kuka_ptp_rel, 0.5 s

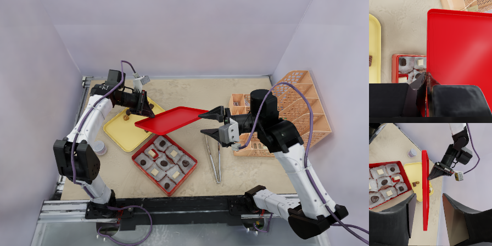R joints 25 62 81 -46 -60 -74, 193 -70 398, 3 97 -23, 65 15 74, 46. L joints -11 99 93 -55 47 2, 344 119 228, 18 -77 -61, -49 -60 63, 2. Camera -144 10 979, 51 -3 -86, -3 -100 2

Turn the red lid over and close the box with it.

R: PTP_REL {A1 -0.18, A2 -0.11, A3 -0.43, A4 0.82, A5 -0.45, A6 0.45}
R: GRIP(45.2)
L: PTP_REL {A1 0.04, A2 0.15, A3 0.28, A4 -0.57, A5 -0.14, A6 0.07}
L: GRIP(0.0)
